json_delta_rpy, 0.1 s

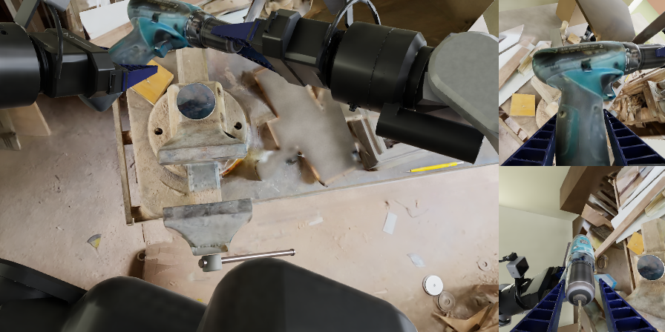R 401 135 372, 17 89 -43, 22 -46 -86, 47. L 349 244 319, 64 -50 -59, -27 -86 44, 57. Camera 129 63 859, 25 -2 -97, 34 -93 11

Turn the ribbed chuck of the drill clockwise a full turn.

{"right": {"position": {"x": -0.2, "y": 0.2, "z": 0.3}, "rotation": {"roll": -2.3, "pitch": -10.1, "yaw": 5.5}, "grip": 0.46}, "left": {"position": {"x": 0.2, "y": -0.2, "z": 0.3}, "grip": 0.15}}
